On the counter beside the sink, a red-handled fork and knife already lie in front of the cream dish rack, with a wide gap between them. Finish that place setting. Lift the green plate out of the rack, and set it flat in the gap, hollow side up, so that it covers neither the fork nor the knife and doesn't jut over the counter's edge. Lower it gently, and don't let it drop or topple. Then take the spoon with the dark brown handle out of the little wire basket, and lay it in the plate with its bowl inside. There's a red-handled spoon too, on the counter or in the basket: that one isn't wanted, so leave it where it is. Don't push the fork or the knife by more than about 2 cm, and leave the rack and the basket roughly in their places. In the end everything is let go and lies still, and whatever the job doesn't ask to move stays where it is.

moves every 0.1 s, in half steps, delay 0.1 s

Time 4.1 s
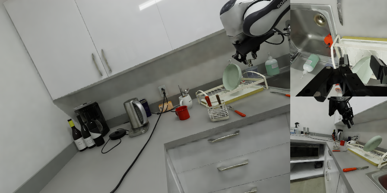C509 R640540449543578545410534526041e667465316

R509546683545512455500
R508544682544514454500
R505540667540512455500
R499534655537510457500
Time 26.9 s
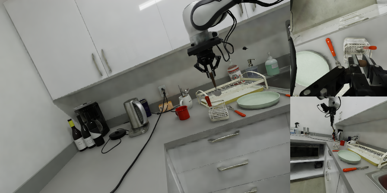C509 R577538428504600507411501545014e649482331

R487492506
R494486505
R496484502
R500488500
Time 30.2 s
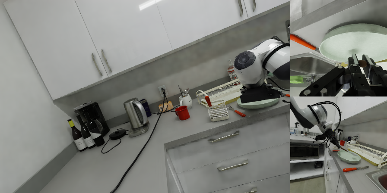C509 R631586435545569557421501561014e656471320

R473550509504490500490
R472530512503490501490
R474516515503490501490
R475508517503490501490
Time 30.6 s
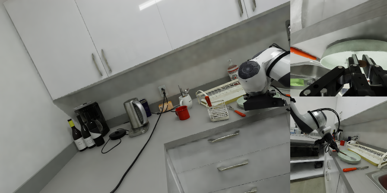C509 R631593434545568557421501561014e654473322

R475506517503490501490
R474506515503490501490
R474506515503490501490
R479506513502492499490
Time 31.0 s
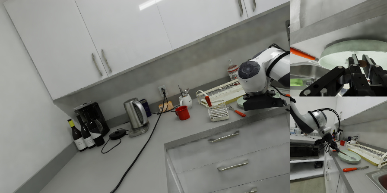C509 R630593435544568558420501560014e653474323

R486506507
R491504504
R495502503
hold
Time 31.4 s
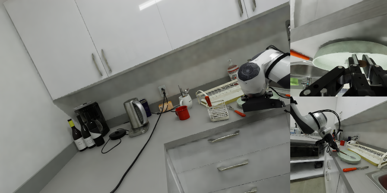C509 R628594436543568560418501558014e652475323

hold
hold
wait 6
R503500496500500500516
R504500498500500500516
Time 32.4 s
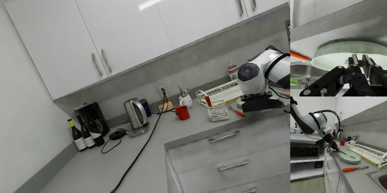C509 R627594436543568560418501557014e652475324

R504500498500500500516
R504500498500500500507
R504500498
hold
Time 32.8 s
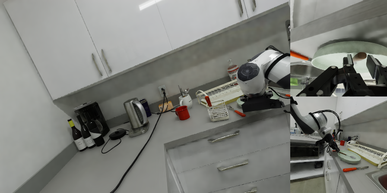C509 R628594436543568560418501557030e652475324

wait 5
R497478495
R496458491
R485420474500500500540
R477390458499500498540
R472374440496502497540
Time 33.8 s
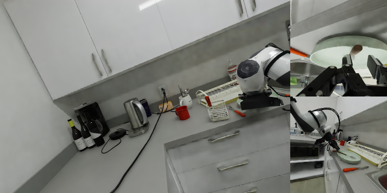C509 R625589436541567562418498557037e654473321

R470372426496502496540
R478398428494502496536
R487426437493502495526
R500462455493504495516
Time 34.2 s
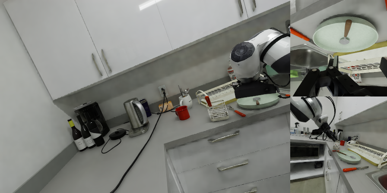C509 R619571429540566563417497556076e659466312

R508486471491504496507
R510500479491504496500
R510504484491504496500
R509502487493504495500
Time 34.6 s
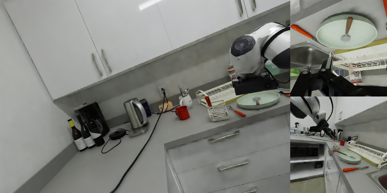C509 R619567426540566563418497556087e661464309

R507500487493502495500
R504498491494502496500
R501496493
R501496497
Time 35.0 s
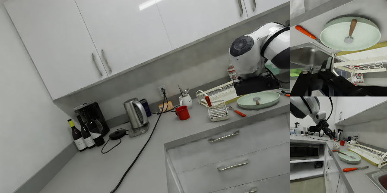C509 R620568425542568560418500557087e661464309

R501496502
R500498504
hold
hold
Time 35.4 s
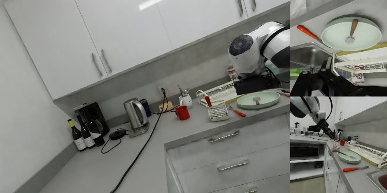C509 R620567424543568560418501558087e661463309

hold
hold
hold
hold
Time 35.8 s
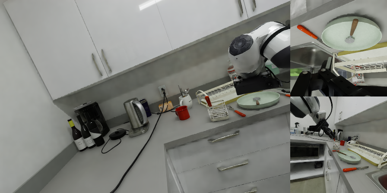C509 R620567424543568560418501558087e661463309

hold
hold
hold
hold
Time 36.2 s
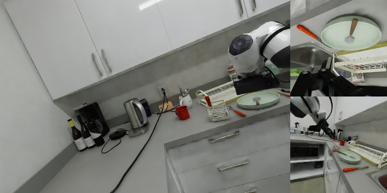C509 R620567425543568560418500558087e661463309

hold
hold
hold
hold
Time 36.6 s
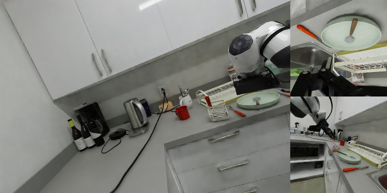C509 R620567425543568560418500558087e661463309

done
